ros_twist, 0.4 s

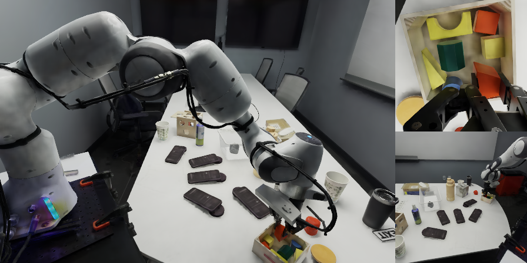R 606 -364 67, -1 1 -100, 6 100 1, 30. Camera 83 -608 653, 52 74 -43, 83 -56 3

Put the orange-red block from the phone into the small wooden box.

twist: {linear: {x: -0.002, y: -0.005, z: -0.015}, angular: {x: 0.00, y: 0.00, z: 0.00}}
gripper: {position: 0.000}
